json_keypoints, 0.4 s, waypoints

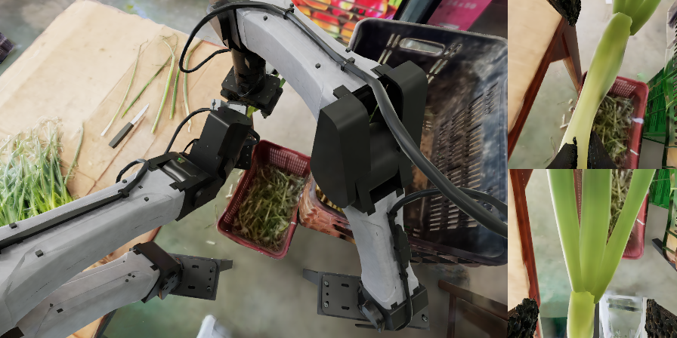R 374 69 149, 4 2 -100, -34 -94 -4, 70. L 302 101 126, 70 -3 -71, -6 -100 -2, 7. Camera 55 5 615, 34 9 -94, 11 -99 -5
{"right": {"points": [369.5, 66.0, 268.5, 389.5, 111.0, 150.2, 359.0, 26.7, 147.0]}, "left": {"points": [217.8, 104.7, 211.3, 301.0, 87.4, 125.5, 302.7, 114.5, 126.0]}}

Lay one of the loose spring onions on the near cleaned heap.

{"right": {"points": [368.7, 50.9, 325.0, 389.9, 98.3, 207.9, 359.3, 14.2, 202.6]}, "left": {"points": [219.3, 106.2, 212.9, 304.6, 92.2, 129.1, 305.6, 112.2, 129.1]}}
